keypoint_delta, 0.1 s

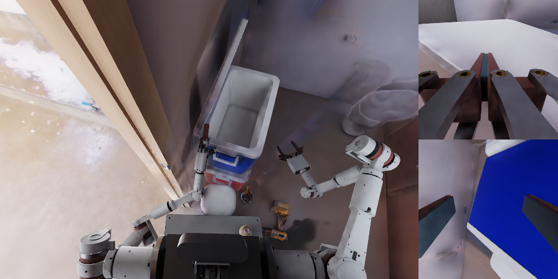R 411 1107 537, -25 28 93, -94 17 -30, 77. L -26 817 484, 15 -55 83, 17 84 52, 0. Camera 1716, -2 89 46, 100 2 0

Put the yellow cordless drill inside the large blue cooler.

R497554471528566474511504509 L500500500500500500500500500
